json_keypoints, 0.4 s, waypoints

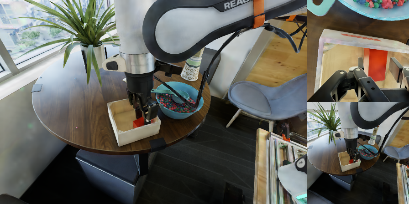R 583 244 34, -20 8 -98, -90 37 21, 46. Camera 424 514 401, 32 -66 -67, -85 -52 10
{"arm": {"points": [607.1, 234.2, 151.5, 613.2, 231.6, 27.3, 553.7, 256.3, 41.3]}}

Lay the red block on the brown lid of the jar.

{"arm": {"points": [606.1, 236.2, 141.6, 612.3, 233.4, 17.3, 552.5, 257.9, 31.3]}}
